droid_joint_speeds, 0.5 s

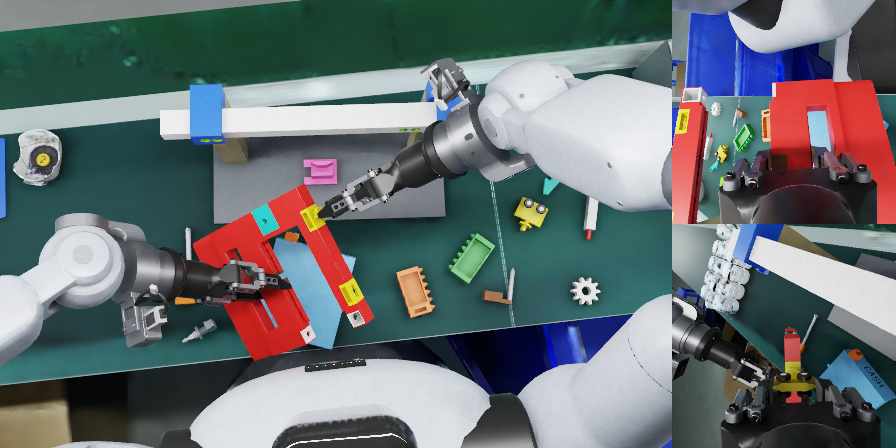R joints -92 -71 37 120 148 -25 -47, 307 -21 292, -15 72 -68, 38 -59 -71, 46. L joints 141 10 -81 -131 23 -34 23, 221 73 168, -12 -69 -71, -14 72 -68, 44. Camera 120 -3 1273, 17 -2 -99, -11 -99 0

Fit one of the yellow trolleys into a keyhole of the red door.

[-0.02, -0.01, 0.01, 0.00, 0.02, 0.01, 0.01, 1.00, 0.00, 0.00, 0.00, 0.00, 0.00, 0.00, 0.00, 1.00]
